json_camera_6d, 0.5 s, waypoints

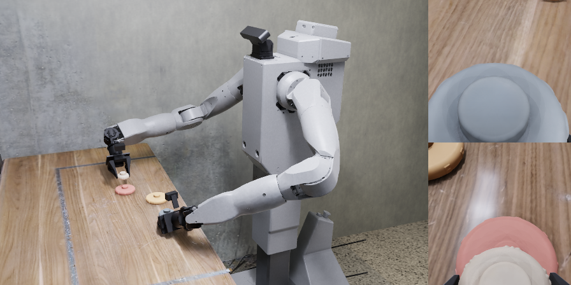R -396 141 2061, 35 80 -49, -90 15 -41, 51. L -174 296 1781, -50 20 84, 82 -19 53, 73. Base. Camera 903, 0 -94 -34
{"right": {"position": [-0.396, 0.141, 2.061], "rotation": [0.251, -0.587, -0.770, -0.901, 0.150, -0.408], "gripper": 0.051}, "left": {"position": [-0.174, 0.296, 1.781], "rotation": [-0.271, -0.960, 0.067, 0.822, -0.195, 0.534], "gripper": 0.073}, "base": [0.000, 0.000, 0.000]}

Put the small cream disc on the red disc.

{"right": {"position": [-0.395, 0.150, 2.062], "rotation": [0.250, -0.586, -0.771, -0.900, 0.154, -0.409], "gripper": 0.010}, "left": {"position": [-0.174, 0.296, 1.781], "rotation": [-0.271, -0.960, 0.067, 0.822, -0.195, 0.534], "gripper": 0.032}, "base": [0.000, 0.000, 0.000]}
